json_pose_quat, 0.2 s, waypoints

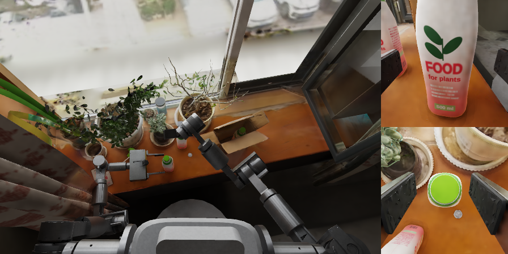R 554 69 200, 41 6 -91, 13 -99 0, 52. L 408 171 91, 12 -99 -11, -99 -12 -1, 94. Camera 71 20 1309, 42 0 -91, 1 -100 1
{"right": {"position": [0.554, 0.069, 0.200], "rotation": [0.017, -0.975, -0.065, -0.214], "gripper": 0.052}, "left": {"position": [0.408, 0.171, 0.091], "rotation": [0.441, 0.554, -0.497, 0.501], "gripper": 0.094}}

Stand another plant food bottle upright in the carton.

{"right": {"position": [0.554, 0.067, 0.192], "rotation": [0.016, -0.975, -0.061, -0.214]}, "left": {"position": [0.410, 0.155, 0.089], "rotation": [0.442, 0.563, -0.491, 0.496]}}
